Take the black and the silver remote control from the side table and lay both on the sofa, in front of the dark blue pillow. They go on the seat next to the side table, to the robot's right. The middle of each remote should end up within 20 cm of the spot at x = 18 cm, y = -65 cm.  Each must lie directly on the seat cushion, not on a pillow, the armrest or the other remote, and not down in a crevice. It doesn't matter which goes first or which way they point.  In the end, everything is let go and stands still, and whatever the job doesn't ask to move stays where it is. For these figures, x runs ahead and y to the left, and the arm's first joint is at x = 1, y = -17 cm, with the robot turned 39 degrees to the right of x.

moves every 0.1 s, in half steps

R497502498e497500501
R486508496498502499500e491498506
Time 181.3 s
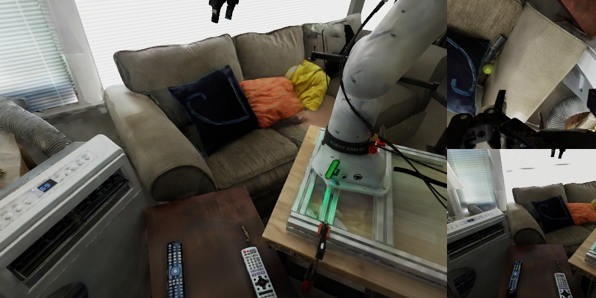C539 R498551472480598501454491412089e605476397

R469518489498506499500e480496513
R447530479498510496500e466494523
R423544468498514496500e451492530
R401556457496518495500e434490535
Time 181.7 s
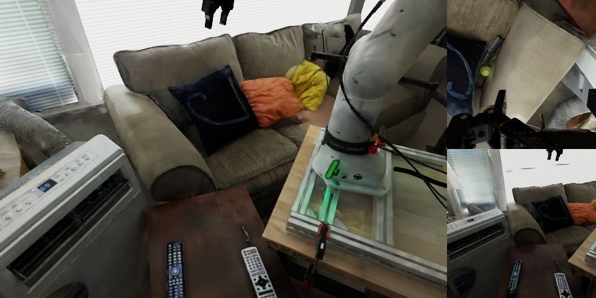C539 R492555469482598500450491414089e601475400

R386568447497522493500e419490540
R375580435497526493500e402494541
R365590421497528493500e388498539
R359602405497528491500e374502535
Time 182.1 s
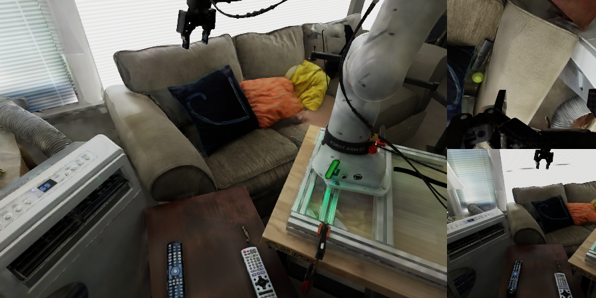C539 R475568457485599500441491420089e589474404

R358614388497530491500e363510527
R359626372498532492500e355518517
R366636355498532492500e348528506
R378646336498534492500e347536493
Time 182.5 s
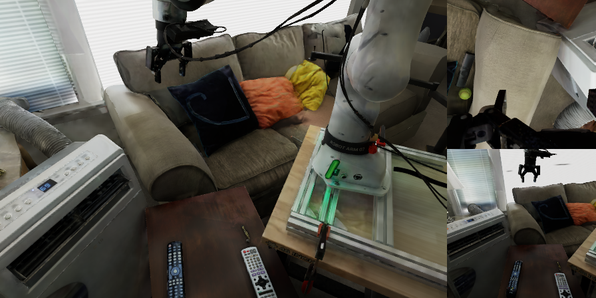C539 R457587435489599500430492429089e571476406

R391654323498534492500e347546481
R406662312500534493500e351556465
R426666306502534494500e356564449
R446670305502534494500e365572436
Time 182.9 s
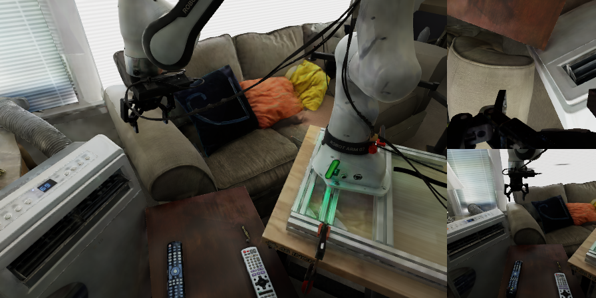C539 R447608408492600499421493439089e553482403

R467672306502532494500e376580426
R486670307502532494500e388584419
R504666311501530496500e403588415
R520660320501530496500e417590412
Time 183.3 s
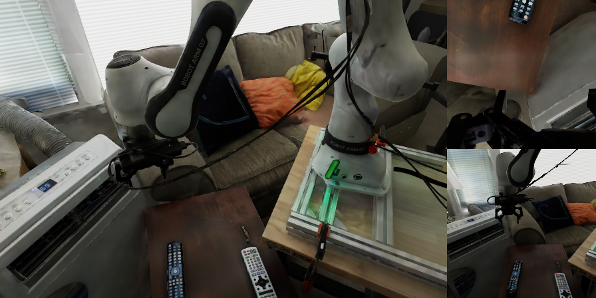C539 R448637373496600499412497453089e536494390

R533652333502528497500e431590412
R542642348502528497500e443588415
R547630366501526498500e454582420
R548614383501522498500e466576428
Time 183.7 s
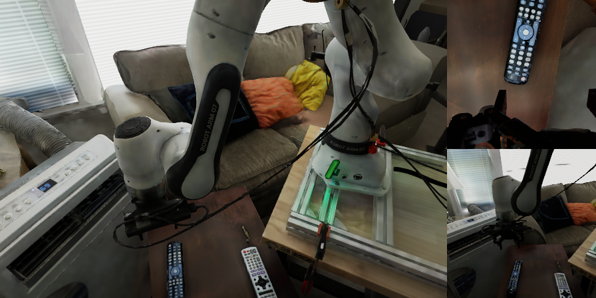C539 R457658350499600500407499464089e528505377

R545598403501520498500e474568438
R537580421501516498500e482558447
R526560443500514500500e487546461
R511540462502510501500e490532475
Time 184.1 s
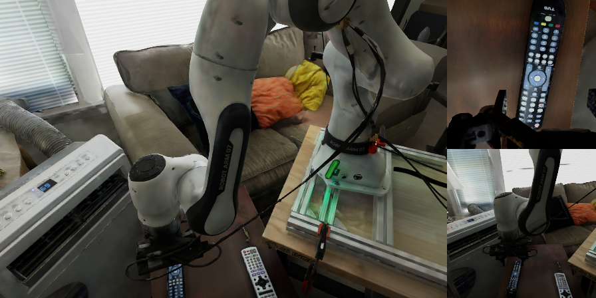C539 R466671338501600500405501470089e526513370

R499520480502508501500e494520487
R490508489
R487500494
R489500495
